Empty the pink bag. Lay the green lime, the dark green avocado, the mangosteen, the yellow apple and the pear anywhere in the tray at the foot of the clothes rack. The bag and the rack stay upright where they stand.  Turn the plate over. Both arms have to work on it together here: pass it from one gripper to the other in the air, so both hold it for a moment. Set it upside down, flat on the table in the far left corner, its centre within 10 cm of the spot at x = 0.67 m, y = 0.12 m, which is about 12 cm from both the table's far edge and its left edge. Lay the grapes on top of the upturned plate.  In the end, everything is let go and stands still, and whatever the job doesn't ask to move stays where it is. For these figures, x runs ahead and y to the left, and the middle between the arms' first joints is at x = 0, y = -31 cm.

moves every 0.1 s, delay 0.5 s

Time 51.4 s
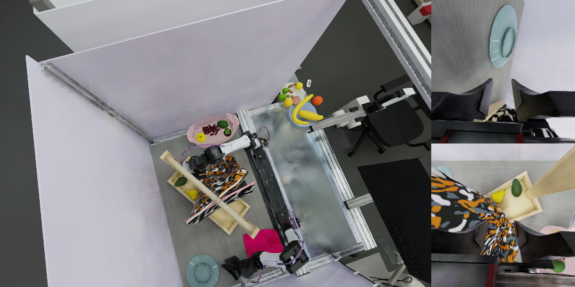C577 R470790272447574459458519589065 L511843130422549461456413478045

R527521578511501499511
R522515578512503504507
R518516578513504508507
R514519578515504509500
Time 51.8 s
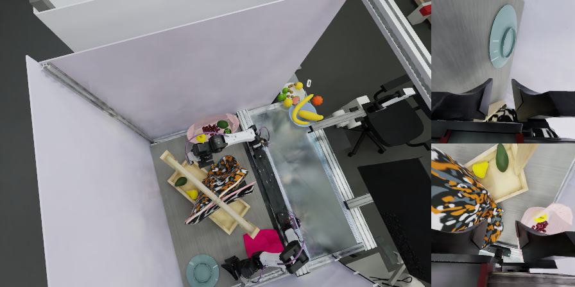C577 R481796297460587470454509588072 L511843130422549461456413478045

R513522579516503508500
R512521580516503507500
R509522576514501506500
R509524571512499505500
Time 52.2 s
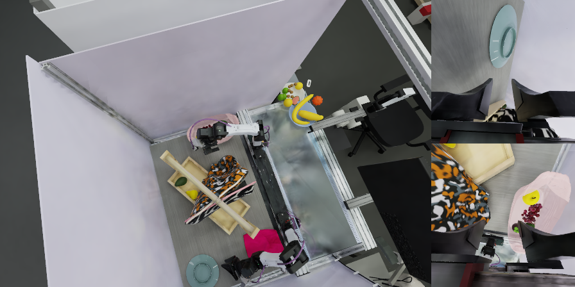C577 R491804321465592480459505591084 L511843130422549461456413478045

R505541551509497504500
R502557533507495503500
R498565515505494503500
R493563507504494505500
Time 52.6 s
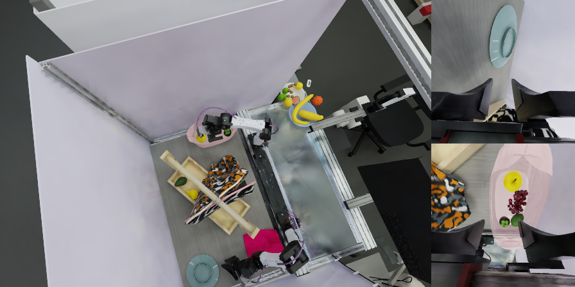C577 R497811345461592492467494594085 L511843130422549461456413478045

R489546507504496507500
R489535508504498507500
R490520507504499506500
R493512506503499504500
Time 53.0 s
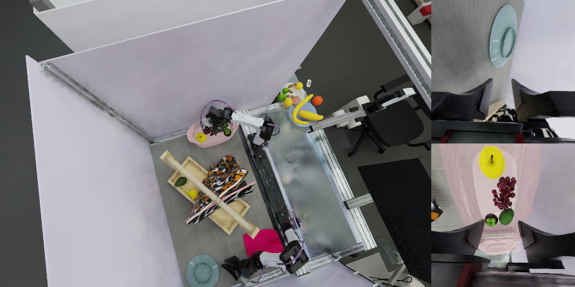C577 R502826360462593498469490594085 L511843130422549461456413478045

R498509504
R501508504
R503509503
R505510502
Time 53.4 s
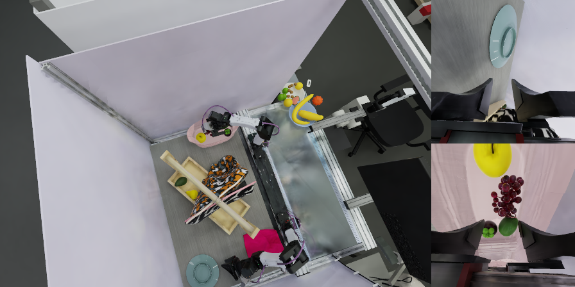C577 R501840360460591498466487593085 L511843130422549461456413478045

R505509501
R504506500
R501503501
hold
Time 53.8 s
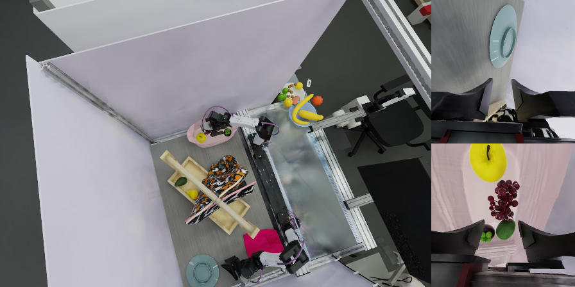C577 R498840361456590499466484593085 L511843130422549461456413478045

hold
hold
hold
R502502502501503497500
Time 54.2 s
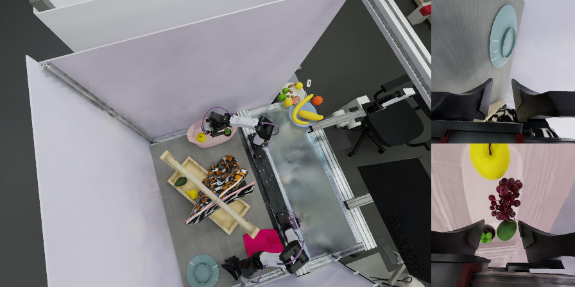C577 R499842361457590499465485592085 L511843130422549461456413478045

R502504502502506493500
R502511504503509491500
R501514506503511490500
R499517505503509493500
R496519506503508496500
R493517506503505499500
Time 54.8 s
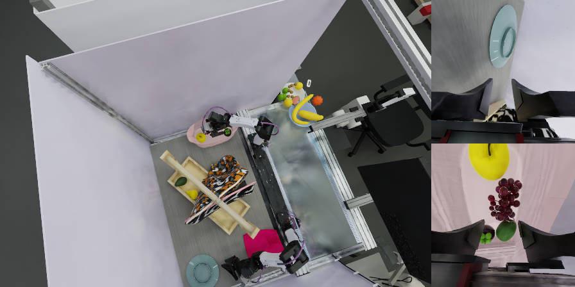C577 R499843361458591499465484592085 L511843130422549461456413478045

R493518506502504501500
R496513503501503501500
R497506501
R497499501501502502500
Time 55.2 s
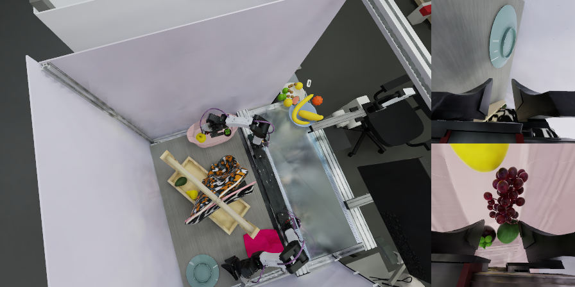C577 R501850363468595503470487594085 L511843130422549461456413478045

R497498501
R499498500
R500498500
R500498500500502500460
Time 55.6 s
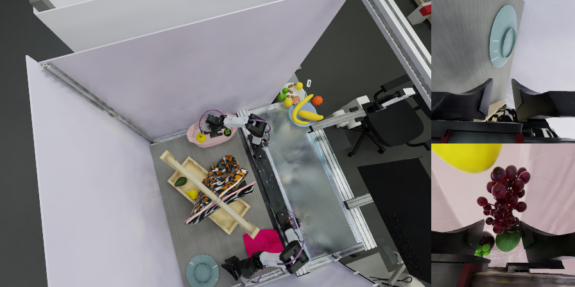C577 R501856364469595505471486595085 L511843130422549461456413478045

R500498500500502500460
R500498499500501500460
R500498499500500500460
R500498499500500500460
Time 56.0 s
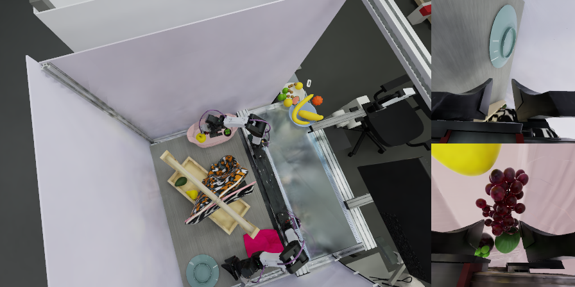C577 R500856365468595506472485595085 L511843130422549461456413478045

R500498499500500500460
R500498499
R500498499
hold
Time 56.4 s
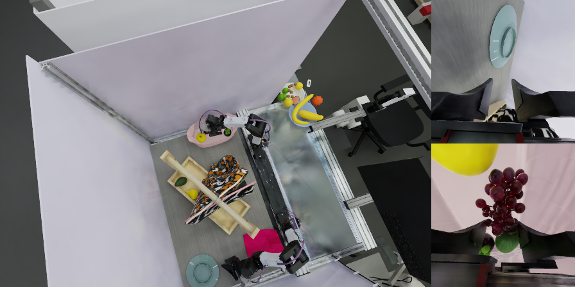C577 R500856365468595506474485595071 L511843130422549461456413478045

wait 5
R500495500 L504496508498505501500
R500491500 L508493515496509501500
R501479496 L518486533491521502500
R501469493 L525475548486531505500
R499452492 L529465557481538509500
R497442492501500503490 L530460560478542513500
R498433495 L531465564477545514500
R501431497 L533470566477546515500
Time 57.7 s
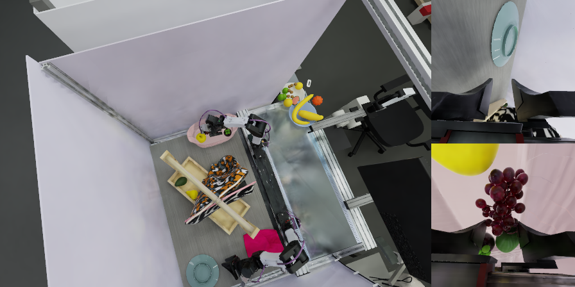C577 R501856364470595506474485595071 L512845133422551464454414479045

R505428498 L535472567477546516509
R508425497 L537474568477546518509
R518434488500496496490 L540475569477545520513
R528444478500492495490 L542478569478544520508
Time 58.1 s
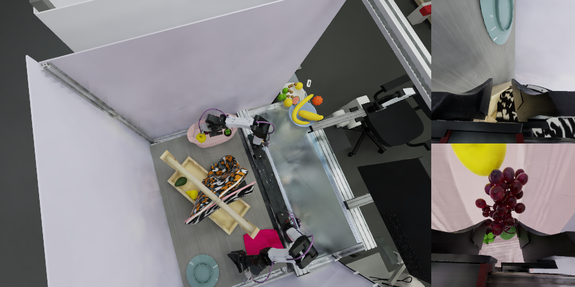C577 R500843361468595506473485595071 L522837148411543485456410504045

R545474462501485494490 L544481570479544521512
R556492453503479495490 L545482571480544522507
R562499449505474500490 L548486573481544522512
R562500450507472503490 L550490573483543521508
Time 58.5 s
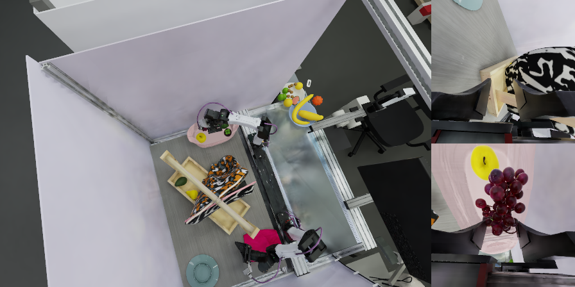C577 R498820361465593507473483595071 L531829166406530517478409535054

R557501454507470506490 L552492570484542522512
R553504456507468508490 L553493568485541522507
R552509458504465507490 L555496565486540523510
R550511458503463505490 L556497563488540523506
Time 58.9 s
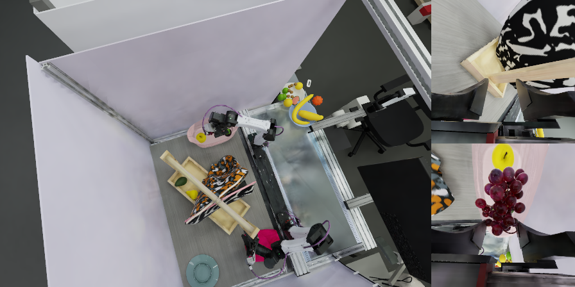C577 R510810349466594503460483590071 L542821184413516547515418555067

R547510459501462501490 L557499559489539523500
R544510460500462497490 L556499556490538523500
R542508462500464492490 L556499552492536523500
R541507464500466488490 L555497549493536524500
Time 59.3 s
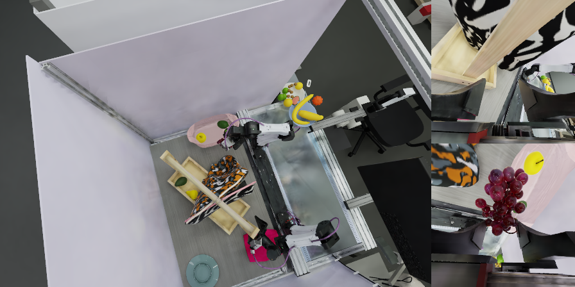C577 R530808331458591495435474571071 L555815204435508576555437554080

R541503463501468487490 L544495537495529520500
R540498461501469487490 L533495526496522517500
R539495451501471489490 L518497512498512510500
R538494443500473490490 L510500505499506505500
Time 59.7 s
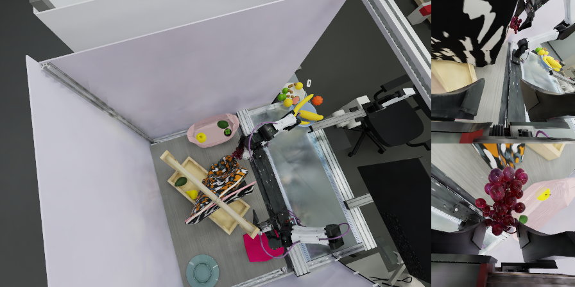C577 R547809316460588474411469535071 L571813223468506595587461532085

R536499435497479494490 L506500501499503502500
R534502426493484496490 L505499501
R532506418487489499490 L504499501
R530508413483493501490 L504498501
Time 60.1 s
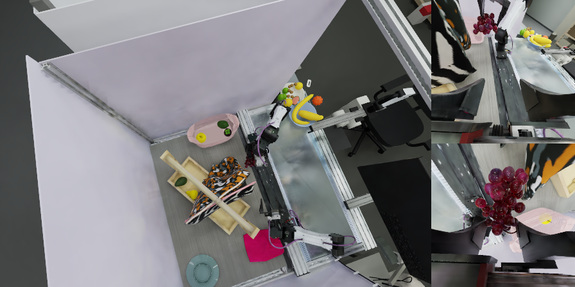C577 R561810305482592465402479495071 L584811235496507600598482505085

R523508422482498502490 L503498501
R516509434484502502490 L502499500
R507504455487504501490
R501501469490504501490
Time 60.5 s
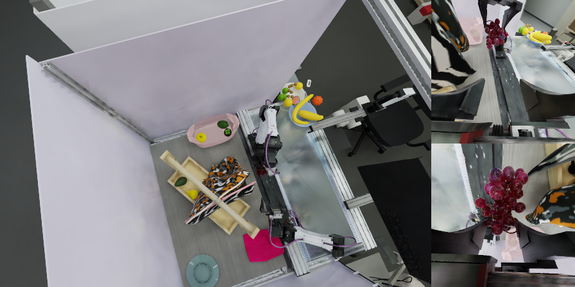C577 R574812290500594467407488465071 L586812236498508600599485503085

R499501478493503501490
R499502483495502501490
R499503486496502501490
R500503486497501500490
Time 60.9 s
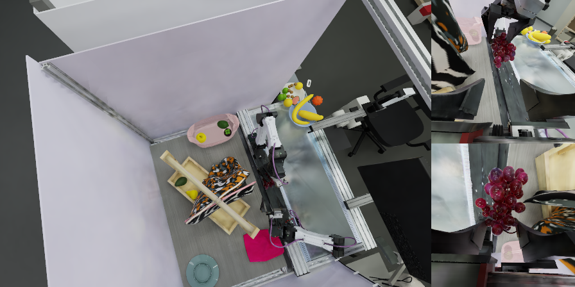C577 R582815272502591458410483460071 L586811236499508600599485502085

R500503488
R500501490
R500500494
R499499498
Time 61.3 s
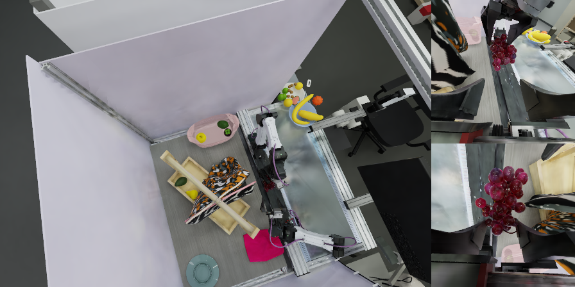C577 R582815268500589454409481463071 L586811236499508600599485502085

hold
hold
hold
hold
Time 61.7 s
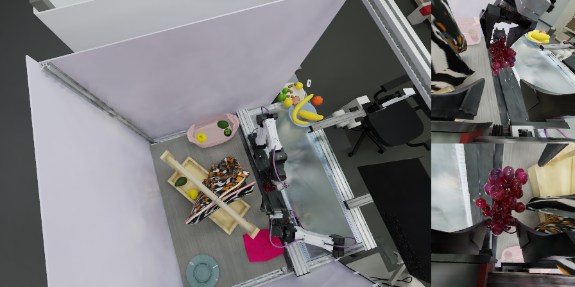C577 R582816265500588452409480463071 L586811236500508600599485501085

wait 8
L500496505499500499500
L501493509497499498500
L501491518495498498500
L500495523493496495500
L497505527494495493500
L493512528495493493500
L489514529496492494500
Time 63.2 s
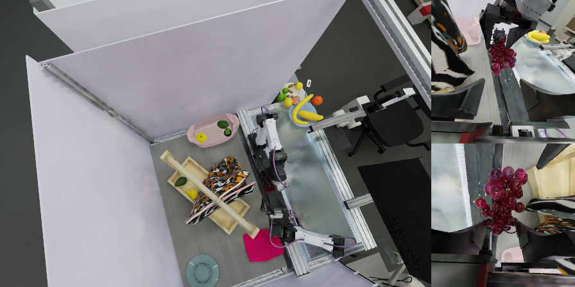C577 R582816265500587452409480464071 L587810236501508600599486500085

L488512530497492496500
L488509526499492498500
R501497494497500500490 L489505523500493499500
R502493487493500500490 L491501515501494501500
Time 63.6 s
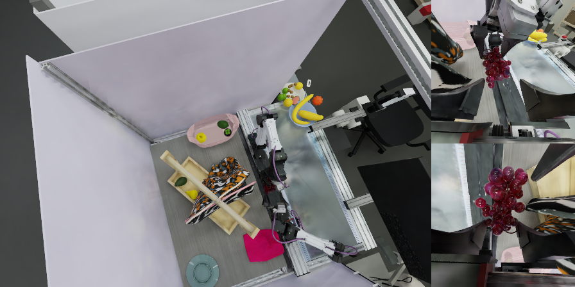C577 R582816265500588452409480464071 L590806244505511599599488496085

R502492483492500499490 L494498509502495501500
R500495491495501500490 L493498503502495501500
R499498498 L494499501501495501500
R500498499 L495500501501496500460
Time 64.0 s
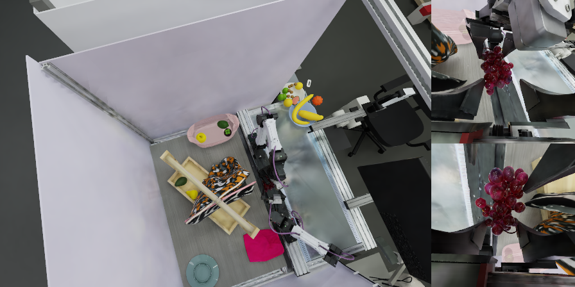C577 R582818269499591458409482462071 L588811253503516599598482500085

L497501500500497500460
R498499501 L500501500500499499460
L501502500500500499460
L501502500500500499460
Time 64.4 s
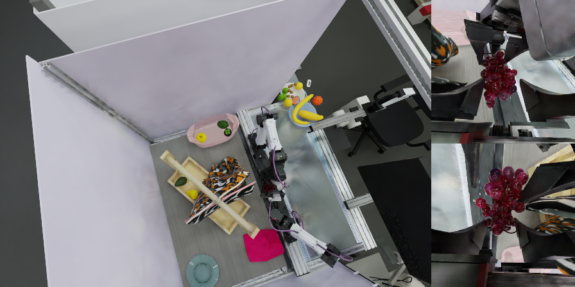C577 R582816265500588452409480463071 L588811256502516599598483501085

L501502500500500499460
L501502500
L501502500
L501502500
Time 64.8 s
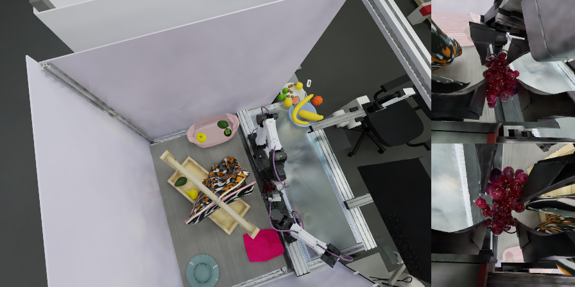C577 R582816265500588452408481465071 L586811256499515599599484504065

L501502500
L501502499
L501502499
L501502499
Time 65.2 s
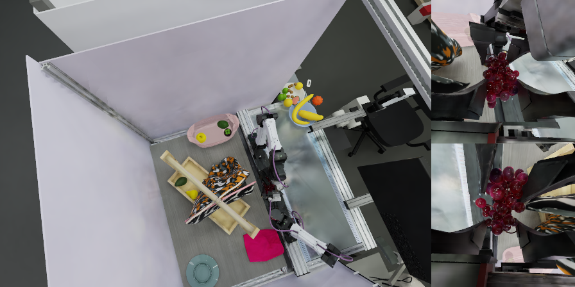C577 R582816266500588452408481465071 L586811256499515599599484504065

L501502499
L501502499
L501502499
L501502499
L501502500
L501502500
L501502500
L501502499
L501502500
L501502500
L501502500
L501502500
L501502500
L501502500
L501502500
L501502500
L501502500
L501502500
R500499499500500500516 L501502500
R500499499500500500516
R500499499500500500515
R501501502
R500502504502502498500 L499497501
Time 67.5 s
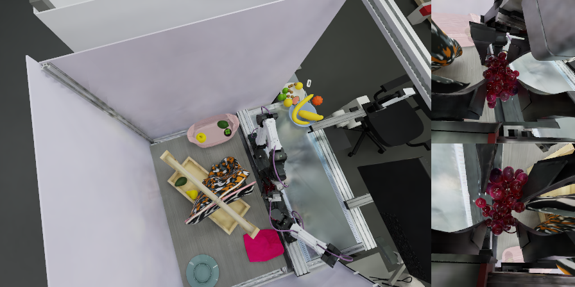C577 R582816266499588452409480464071 L586811256498515599599484504065

R500502504502502498500 L499497501501500503490
R500502504502502498500 L499496501501500503490
R500501511502502498500 L499496500501500503490
R500500517502501498500 L499496500501500503490
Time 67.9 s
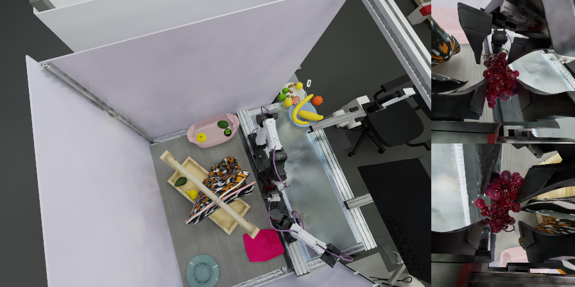C577 R582815264499587450410478463086 L587812256499516599598480505065

R496498533502502498500 L499496500
R493498548503503499500 L499496500
R482500562506511498500 L498497493500496501490
R474507571511520497500 L495497485500491499490
R463514573515531496500 L490502467498479496490
R459518573517538496500 L483508452496468492490
R459519572517542497500 L477515440494459488490
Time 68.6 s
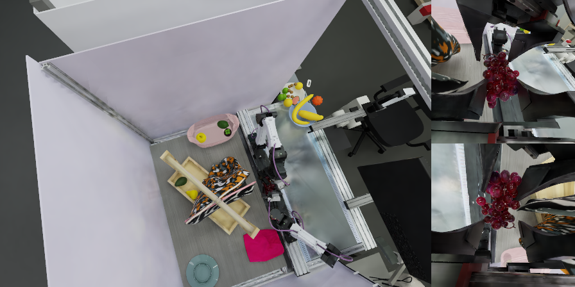C577 R582812266499584446409477465086 L587812256499516599598480505065

R462518570516543498500 L474522436492455485490
R467518567516543499500 L473527432490454482490
R470517564516543499500 L473530430489453481490
R473515561517542499500 L473525426488453480490
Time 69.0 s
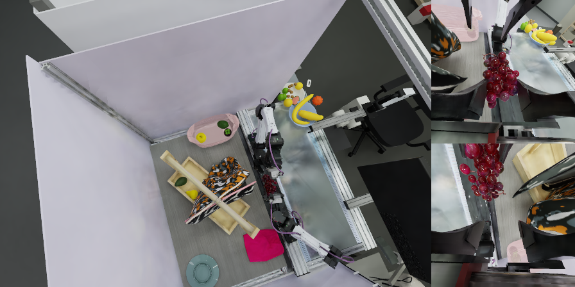C577 R572806281489581443404477486086 L588812251493517598597480511065

R475513559517542499500 L475514424487454482490
R477512557518541498500 L473495422487457485490
R478511554518541497500 L471480423487460488490
R477510552518542496495 L465473425487465489490
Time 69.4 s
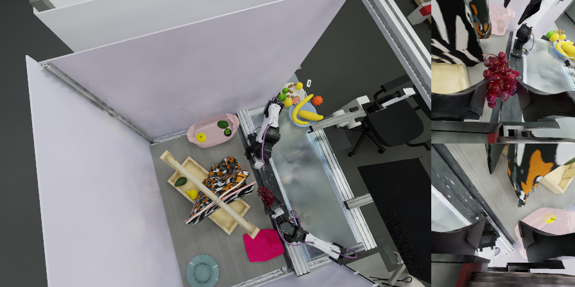C577 R557807299464583458408475530086 L582814233456523587584476548065

R476508550517541495495 L462472429488469489490
R474506549516541495495 L456475432489473492490
R470503547515542497500 L452477432490475495490
R467503548514541498500 L449484432491476498490
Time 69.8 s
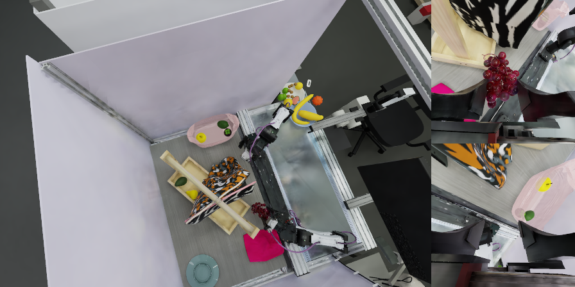C577 R546807315447584487432467565086 L574819211429543557549471582065

R465503550514542499500 L446487430491475500490
R464504555513543500500 L442490429491474504490
R463505558513543501500 L439489427491473508490
R464498560513542503500 L435488426491471513490
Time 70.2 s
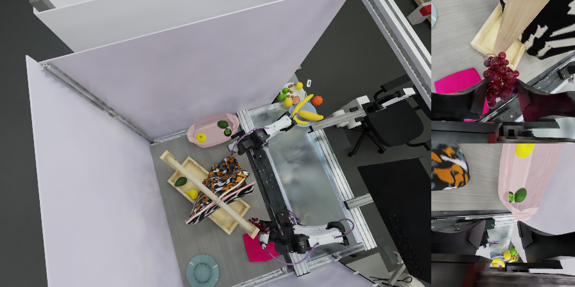C577 R536809331453585524465457583081 L562813191424558529517475595065

R465493561513541504500 L433489425492469515490
R475514550510532503500 L430488426492468519490
R486538538508525502500 L427486425492468522490
R502561520505515498500 L424482425492470527490
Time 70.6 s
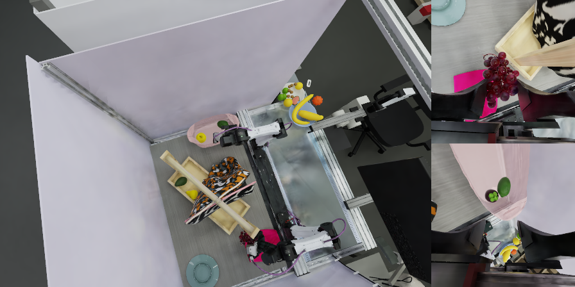C577 R524810347472581552501446584081 L549818175428569511494479598065

R507573508503508497500 L422478425492472530490
R508576502502504496500 L420473427491476533490
R507572501501503498500 L419469428490480535490
R504557501 L419465429487486537490
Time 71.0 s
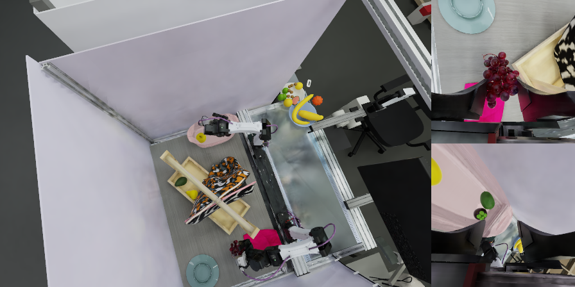C577 R510810366491573567536439571081 L533826159427568491472483595065

R505545501 L421464429485490537490
R506528500 L425464428481497537490
R510518500501502497500 L429465429477502536490
R514513500501502495500 L444463439476504532490
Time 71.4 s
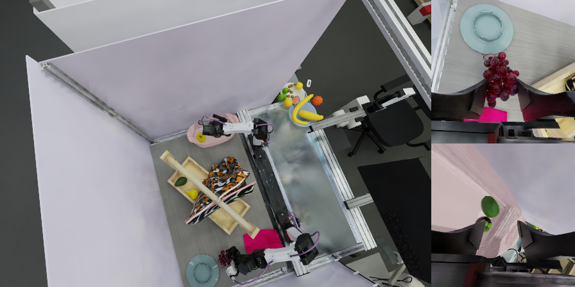C577 R511830370497572570541437566081 L514833144423558474457482588065

R517512499500502493500 L457462451477506528490
R519512499500501492500 L474455469481504522490
R520512499500501491500 L482450479485502519490
R519511499500501492500 L489451484489500516490
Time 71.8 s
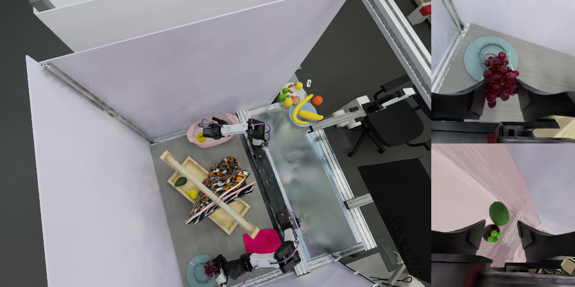C577 R508840370494571570544439566081 L492839128414538466456479587065

R513506499500501494500 L492456484491499514490
R509502499500501495500 L494461484493498512490
R506500500500500497500 L495464484493497511490
R503499500 L496468485494497510490
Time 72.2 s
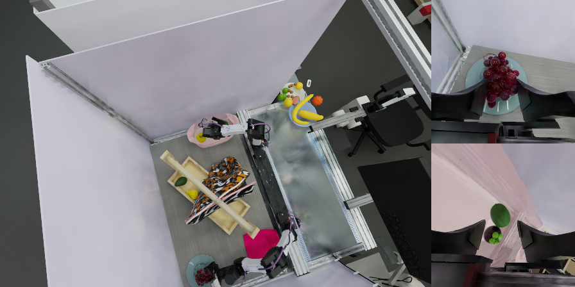C577 R508841370494571571545439565081 L481842117408521468465484592065

L499476488496497507490
L500486493498498504490
L501494497
L500498499
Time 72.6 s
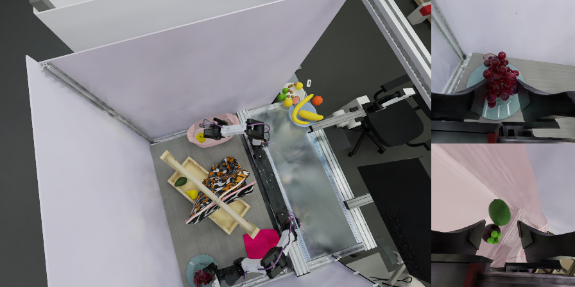C577 R512844370498571571542437565081 L479838117406515469467486593065

hold
hold
hold
R500501499497497502500 L499508502
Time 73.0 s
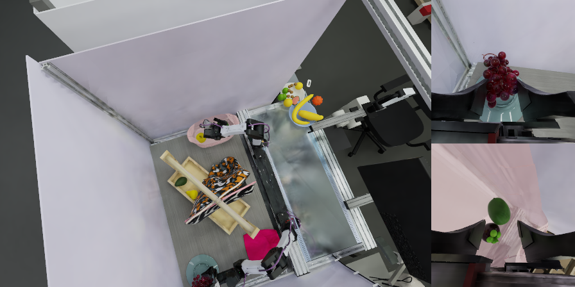C577 R512844370500571570541436565081 L478831113406507467467488593065

R500503499495495504500 L499518503
R502510500493493505500 L498532504
R499514501491492508500 L498547505
R497520506492494508500 L500553505
R495525510493495508500 L501550505502501497490
R492524510495495507500 L502532506
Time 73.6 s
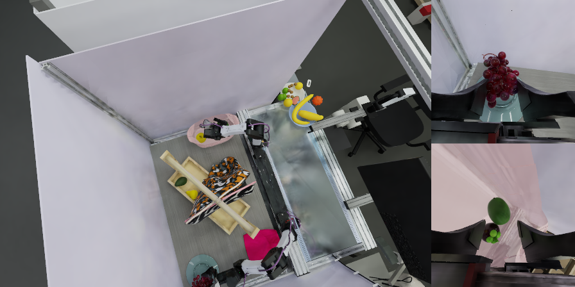C577 R513844370500571570540436565081 L478831113406506467467488593065

R491522510496496507500 L502518506
R488514505497496507500 L502512506
R487509502497497507500 L502514506
R488506499497497505500 L503516506501501497521
